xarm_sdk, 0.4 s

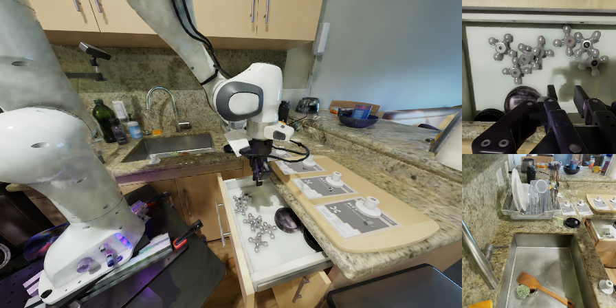R 393 -244 224, 0 0 -100, 57 82 0, 24. Camera 41 -440 534, 66 60 -46, 66 -75 -2
arm.set_servo_cartesian([392.9, -244.4, 224.2, -179.9, 0.2, 145.2])
arm.set_gripper_position(242)

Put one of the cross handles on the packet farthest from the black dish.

arm.set_servo_cartesian([374.8, -270.1, 208.7, -180.0, 0.2, 137.6])
arm.set_gripper_position(397)
